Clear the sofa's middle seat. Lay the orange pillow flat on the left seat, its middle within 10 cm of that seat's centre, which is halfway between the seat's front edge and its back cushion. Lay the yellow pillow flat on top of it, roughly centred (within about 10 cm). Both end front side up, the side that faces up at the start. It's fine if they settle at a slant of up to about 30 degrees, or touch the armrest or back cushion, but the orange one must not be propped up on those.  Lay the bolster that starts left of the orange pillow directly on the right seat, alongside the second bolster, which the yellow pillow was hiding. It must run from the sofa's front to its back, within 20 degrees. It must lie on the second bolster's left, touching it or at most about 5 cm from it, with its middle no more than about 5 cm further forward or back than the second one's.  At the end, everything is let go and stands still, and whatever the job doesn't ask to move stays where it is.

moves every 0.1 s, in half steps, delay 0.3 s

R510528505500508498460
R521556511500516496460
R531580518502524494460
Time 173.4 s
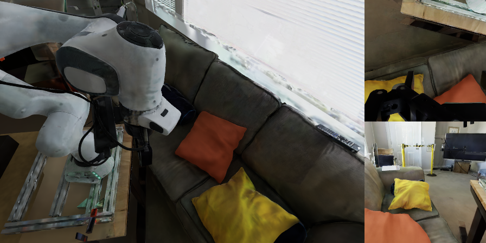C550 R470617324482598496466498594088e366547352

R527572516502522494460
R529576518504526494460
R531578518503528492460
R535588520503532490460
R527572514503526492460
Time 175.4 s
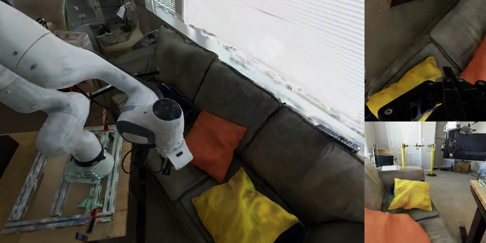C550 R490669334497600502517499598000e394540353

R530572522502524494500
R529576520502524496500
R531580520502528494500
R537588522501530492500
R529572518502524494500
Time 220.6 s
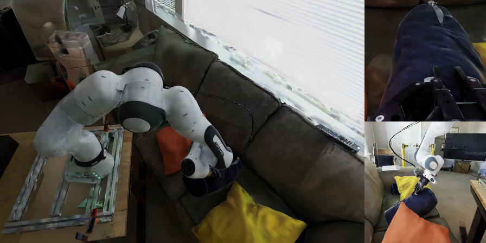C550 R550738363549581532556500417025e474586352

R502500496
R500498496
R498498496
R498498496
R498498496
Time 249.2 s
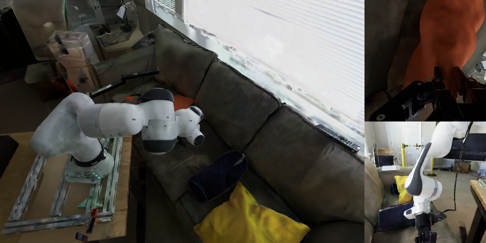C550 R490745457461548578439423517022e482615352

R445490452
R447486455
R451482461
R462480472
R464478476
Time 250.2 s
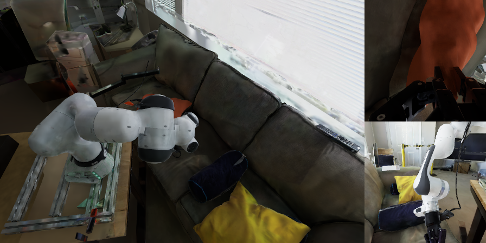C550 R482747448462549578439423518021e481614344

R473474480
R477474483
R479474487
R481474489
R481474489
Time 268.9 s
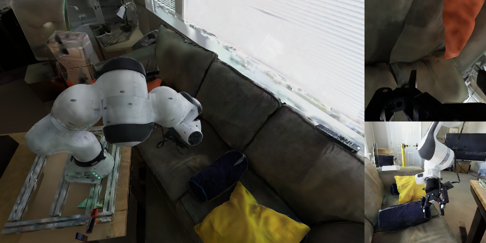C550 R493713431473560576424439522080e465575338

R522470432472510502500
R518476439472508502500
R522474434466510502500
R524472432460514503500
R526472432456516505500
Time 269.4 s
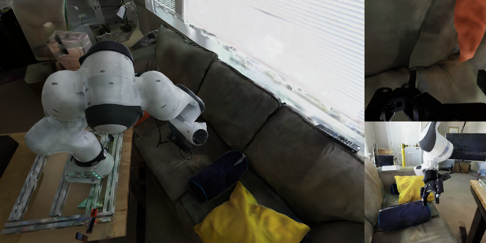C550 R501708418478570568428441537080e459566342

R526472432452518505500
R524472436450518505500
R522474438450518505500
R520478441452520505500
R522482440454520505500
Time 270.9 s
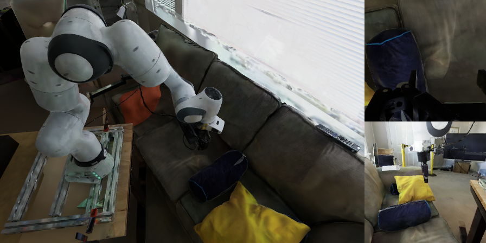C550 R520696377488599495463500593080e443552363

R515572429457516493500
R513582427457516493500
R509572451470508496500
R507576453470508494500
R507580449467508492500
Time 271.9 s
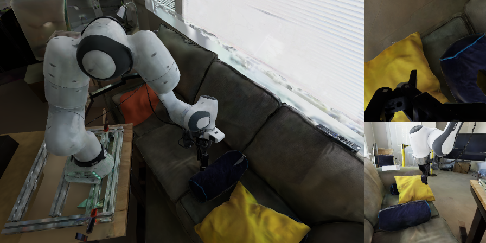C550 R524707351494587451492549587080e453560372

R498598446473496490500
R496598446473496490500
R494606444475494488500
R492610442475490488500
R490614439475488488500
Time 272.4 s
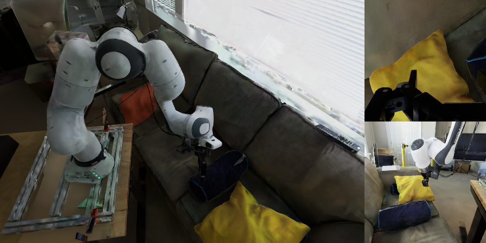C550 R525715339499576435503565576080e459569380

R489596457484488493500
R485600457486484493500
R485602453486482493500
R478610443483480491500
R475600456488482497500
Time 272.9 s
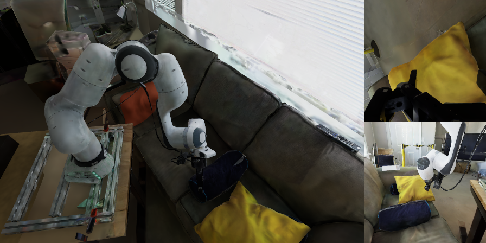C550 R525726328508564424512575565080e464582390

R473608454486480497500
R471612452486476497500
R468620446484472495500
R462630440482468497500e494684555
R460636438480466497500e487692543
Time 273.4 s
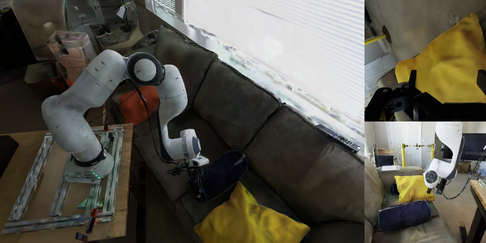C550 R524735319522554419517580558080e466599399

R458634443482468501500
R456634441480466503500
R456632441478462505500
R454620447480466507500e491638483
R449622449481466509500e496626466
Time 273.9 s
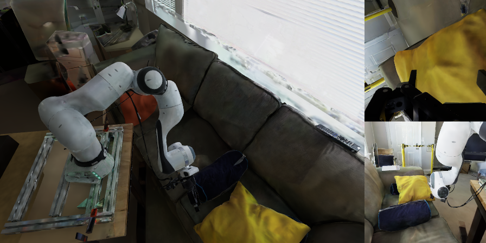C550 R523749311541541419516584551080e464622408

R443622452483470511500
R439618454485474513500
R439604456489484515500e520570441
R437598456489486517500e528556436
R435592456491490517500
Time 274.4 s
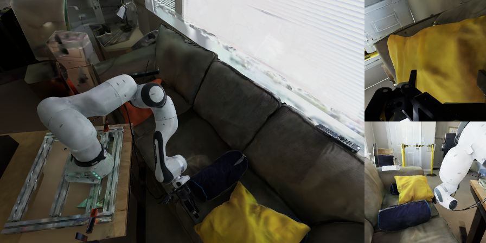C550 R524761306561529426511589543080e461641408

R435586456493494518500
R433582460493494518500e532534434
R430580465493494518500e532530434
R425580463493498518500
R423580461493500518500
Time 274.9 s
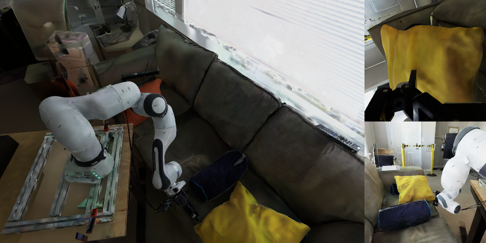C550 R525767304569523432507592539080e462649403

R425578463493500518500e528528432
R426574469493500520500e529522430
R424570469495504520500
R426564467495508520500
R430558473495508522500
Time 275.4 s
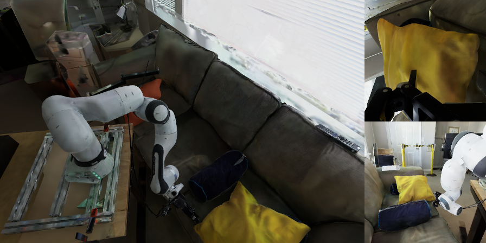C550 R524771304574521436506593537080e465650397

R428556479495508522500
R427556481495506522500
R434548478495506520500
R453532479495504514500
R475516484497502508500
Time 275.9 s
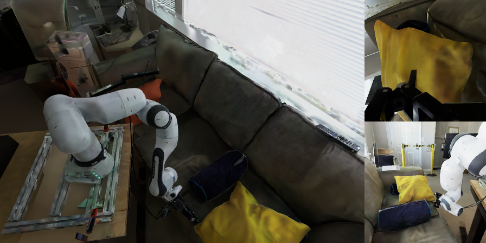C550 R521774302573523435504593537080e467651393

R494504494
R504500502
R506498504
R506498504
R504498502
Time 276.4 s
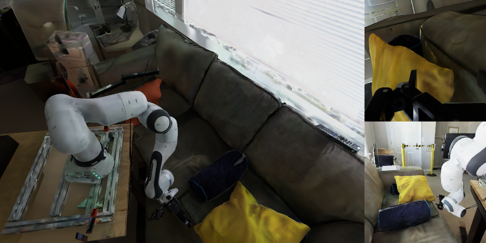C550 R514779299570526433498594535080e468653390

R502498502
hold
hold
hold
hold
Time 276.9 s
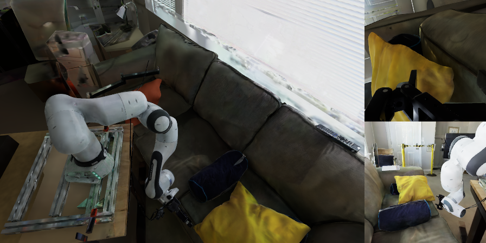C550 R515779299570526434498594535080e468653390

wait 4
R506498496
R509498491
R511500489e522488465
R515502487e527484454
R515504485
R515504481
R513504485e532482438
R513504489e532482436
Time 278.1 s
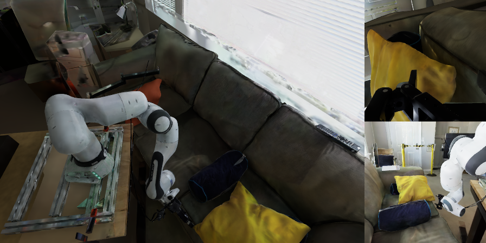C550 R517778298571527435497594535080e469652388

R511504489
R513502485
R517502485
R515502489e522484440
R515504489e522484436
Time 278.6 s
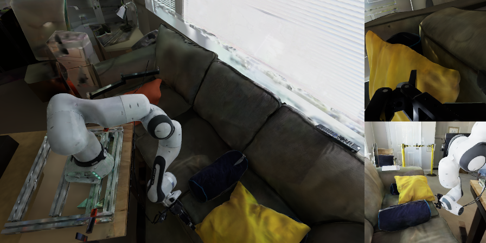C550 R519779296570527434497593535080e473650381

R513504485
R515502481
R517502485
R515502489e514488443
R513504491e514488441
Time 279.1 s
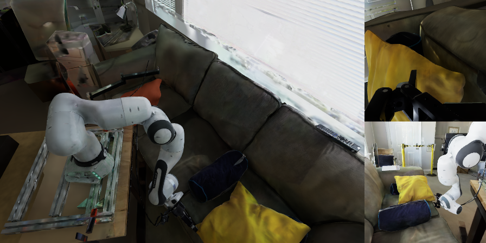C550 R522779293571527434497593535080e475649375

R513504487
R513502483
R515502485
R515502489e509492447
R510504493e507492453
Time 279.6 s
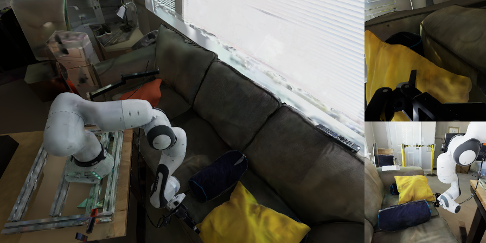C550 R525779291571527434497593535080e477648369

R504504496
R502502496
hold
hold
hold
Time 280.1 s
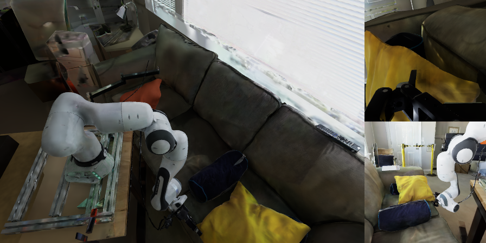C550 R527779290570527434497593535080e477647365

hold
hold
hold
hold
hold
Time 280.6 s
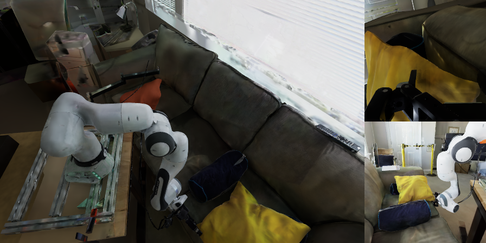C550 R527780290570526434498594535080e478646363

hold
hold
R500500500500500500460
R500500500500500500460
R500500500500500500460
R500502500500500500460
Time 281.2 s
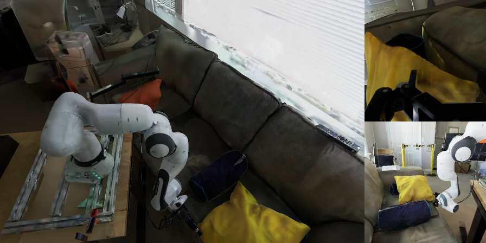C550 R527780290570526433498594535079e478646362

R498502498500500500460
R498502498500500500460
R498502498500500500460
R498502498500500500460
R498502498500500500460
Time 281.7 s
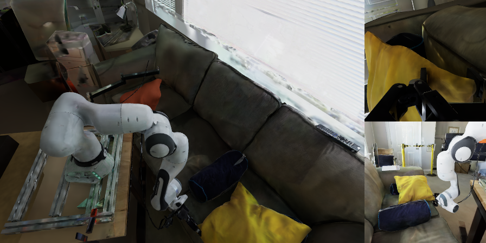C550 R527780290570526434498594535057e478646362

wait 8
R496466498503502510490
R492428495503502522490
R490394495506504532490
R490366497506504538490
R492350501509504542490e520290499
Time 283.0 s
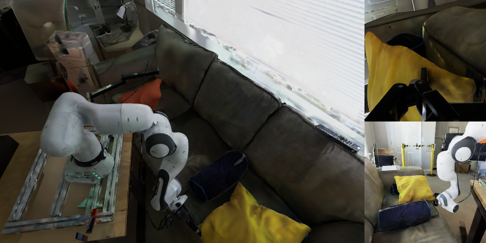C550 R527778289570527433497594534056e479642363

R488344505509504542490e507284489
R490340501507504540490
R494338496506504538490
R499338492506504536460
R503336488504502534460
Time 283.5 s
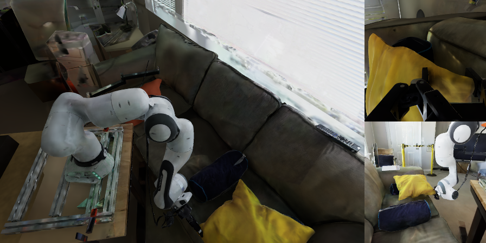C550 R526759288560544433478590538052e481619364

R509336483504502532460
R511338479504502530460e440348474
R517340479502502528460e436360474
R519342477502504526460
R521346479502504524460
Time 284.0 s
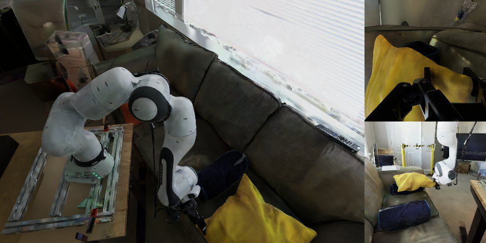C550 R526736287547559434459580543047e476592363

R523348478502504524460
R525352480502504524460
R525364486504504524460
R518402495503502518462e459448513
R514418501503500516464e456448503
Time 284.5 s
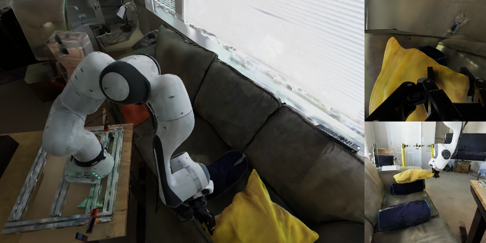C550 R531711284534567435447571546038e467575362

R502442506505500514466
R504430506507502518467
R498436506507500516468
R506414506507500520468
R512398505508502524490
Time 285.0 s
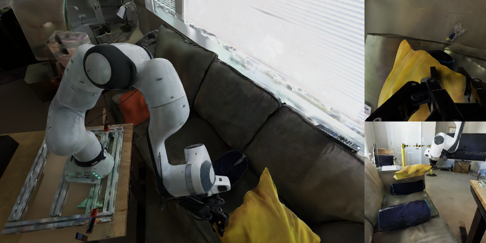C550 R537696282526571434442566548032e461567363

R522380507508504526490
R529370508510502527490
R535364512510502527490
R539366511512502527490
R539370515512504527490
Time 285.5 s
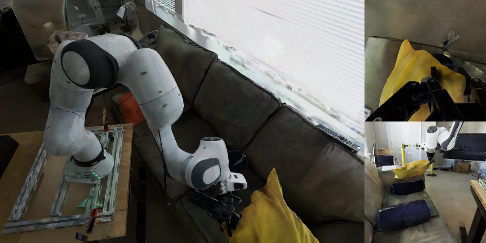C550 R543681280516575435435557550031e455560359

R541374519512506527490
R542376523510506525490
R542376527510508523490
R540376531511510521490
R542374533511512521490
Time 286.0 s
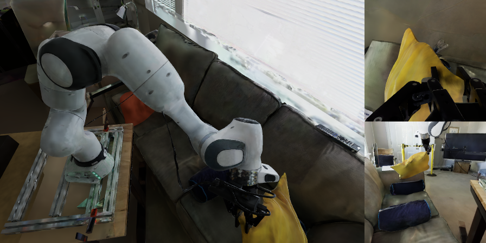C550 R551659281501579439429544555031e449556356

R546376533509514519490
R550378535509514519490
R553382539509514517490
R553384541509514517490
R544418529507510512490
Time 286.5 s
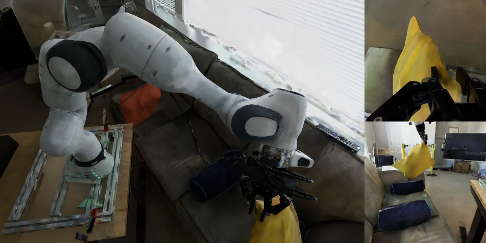C550 R555636286485581443428531562030e452558356

R537450518504506506490
R527480508
R516492505
R511490507
R507486510
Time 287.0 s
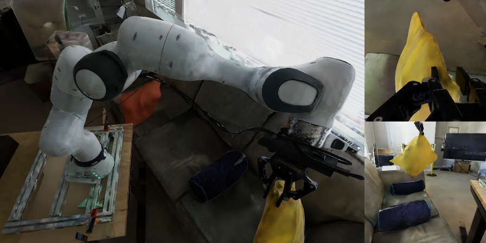C550 R561623291476580445430525567030e460565356

R505484510
R505486508
R502494504
hold
R498506500
